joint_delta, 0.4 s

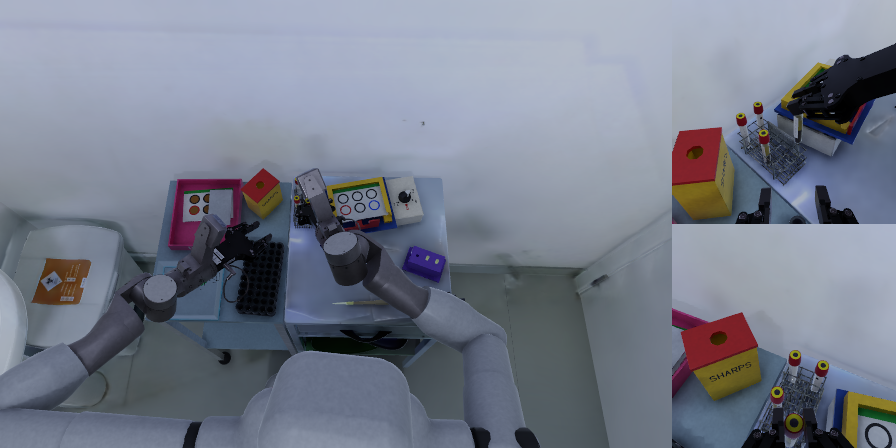R joints 44 13 -57 -101 73 48 -56, 521 72 147, 74 35 -57, 43 -90 0, 14. L joints -70 86 97 -123 -70 -1 -4, 437 175 155, 66 -65 -36, -70 -71 0, 35. Camera 30 -1 1134, 40 1 -92, 2 -100 0

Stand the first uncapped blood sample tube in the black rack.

R495472492480515517472486 L511445508522507485536501
